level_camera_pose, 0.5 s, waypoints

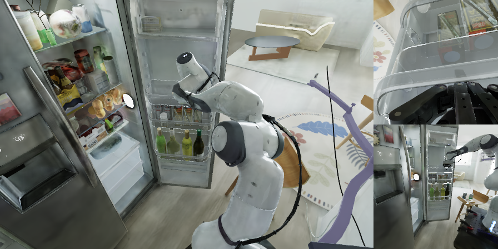R 51 636 966, 19 87 46, -93 1 37, 0. Camera 1762, -1 66 75, 100 1 0
R513659492519587546407501537000

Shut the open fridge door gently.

R511659484519587546407500537000
